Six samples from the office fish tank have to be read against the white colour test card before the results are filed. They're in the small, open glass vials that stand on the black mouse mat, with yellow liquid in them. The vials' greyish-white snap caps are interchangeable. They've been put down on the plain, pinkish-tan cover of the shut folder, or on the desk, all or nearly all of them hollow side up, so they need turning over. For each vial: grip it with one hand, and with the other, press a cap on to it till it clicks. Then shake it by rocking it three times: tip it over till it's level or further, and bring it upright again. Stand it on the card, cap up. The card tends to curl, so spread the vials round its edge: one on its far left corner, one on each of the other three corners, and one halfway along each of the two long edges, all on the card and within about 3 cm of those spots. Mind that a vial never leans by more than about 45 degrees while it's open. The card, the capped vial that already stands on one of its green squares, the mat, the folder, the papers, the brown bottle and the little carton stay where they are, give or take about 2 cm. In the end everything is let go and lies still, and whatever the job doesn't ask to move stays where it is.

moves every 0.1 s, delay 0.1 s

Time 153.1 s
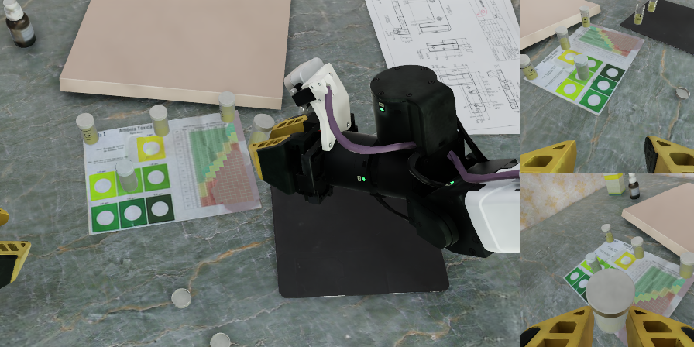C556 R505643353417536542551519584020 L444650330569549553562499421043

R500500502478510511490
R500499502454520523490
R500499502440525530490
R500499502433528534490
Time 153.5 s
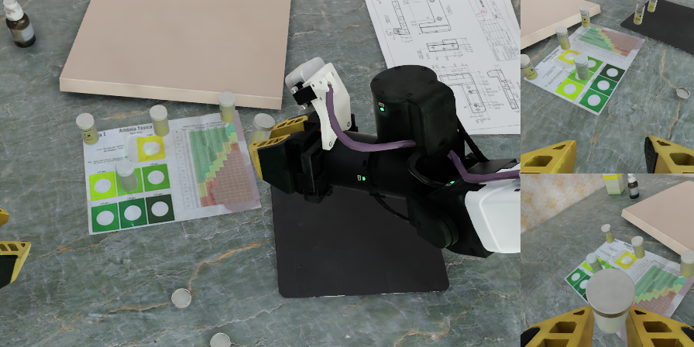C556 R505643353417536542554535577020 L444650330569549553562498421043

R500500502429530536490
R500499502428530537490
R501500502427531537490
R501500502427531537490
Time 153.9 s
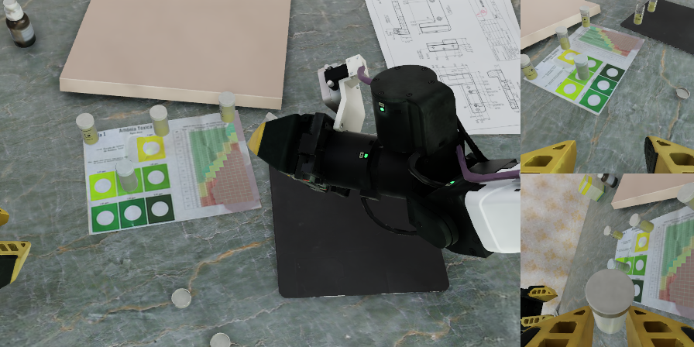C556 R505643353417536542547586519020 L444650330569549553562498421043

R501500502427531537490
R501500502439525531490
R501500502452520524490
R501500502490505505490
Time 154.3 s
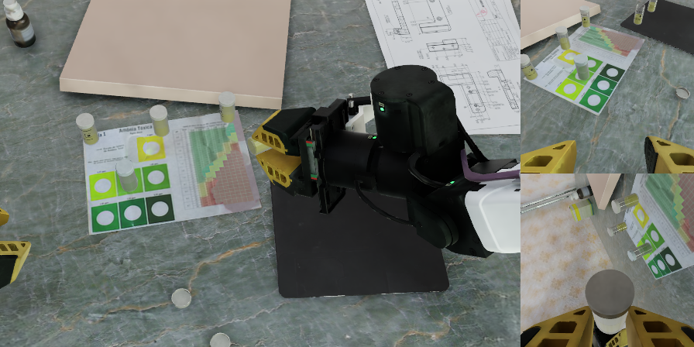C556 R505644353417536542514587452020 L444650330569549553562498421043

R500501502522491489490
R500500502547482477490
R500500502560476470490
R500500502567473466490
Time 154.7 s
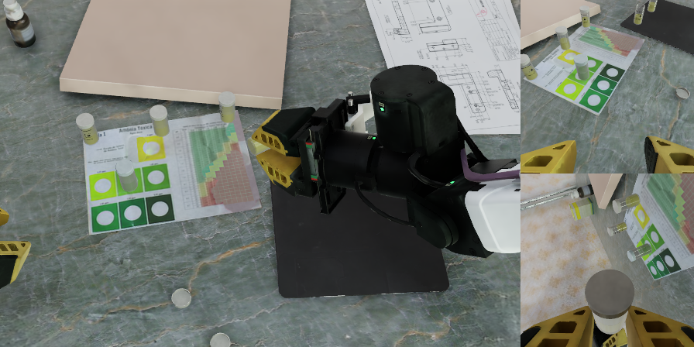C556 R505644353417536542523592467020 L444650330569549553562498421043

R501500502571472464490
R501500502572471464490
R501500503573471463490
R501500502573471463490
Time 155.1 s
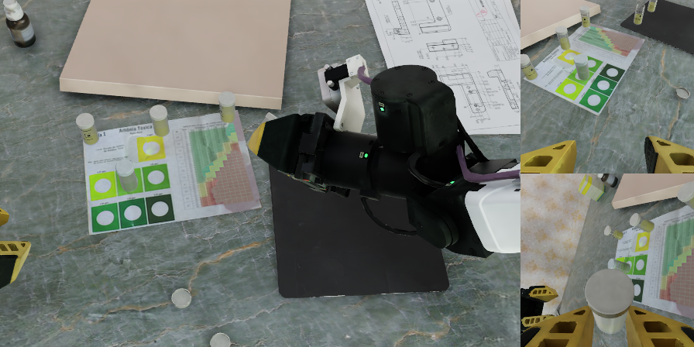C556 R505643353417536542552577537020 L444650330569549553562498421043

R500500502574471463490
R501500502554479473490
R501500502534487483490
R501500502518494491490
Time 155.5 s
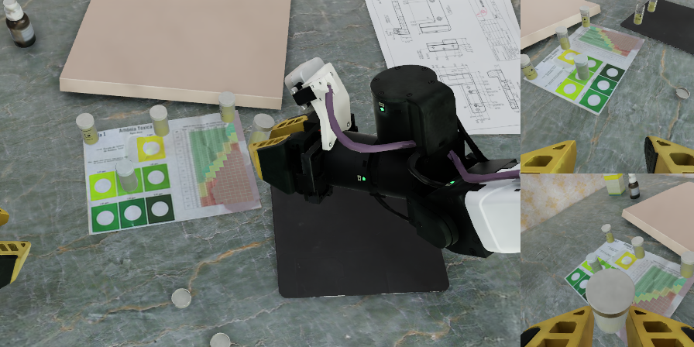C556 R505643353417536542552523583020 L444650330569549553562498421043

R501500502509497495490
R500500502505499498490
R501500502503500499490
R500500502
